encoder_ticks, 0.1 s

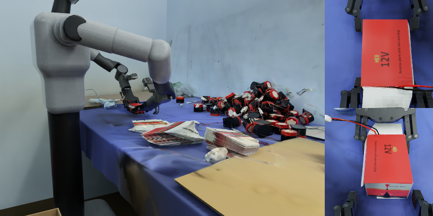R joints 74 24 -115 -75 66 -11 28, 394 105 21, -3 89 -45, 100 3 -1, 72. L joints -91 60 127 -84 -54 -11 -49, 396 194 21, 1 -71 -71, -100 -1 0, 58. Camera -222 -1248 314, 48 86 -18, 87 -48 0
2885,2319,736,1191,2804,1923,2369,72,1018,2725,3498,1087,1433,1921,1492,58

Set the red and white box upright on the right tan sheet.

2883,2310,741,1197,2806,1918,2364,72,1018,2725,3498,1087,1433,1921,1492,51
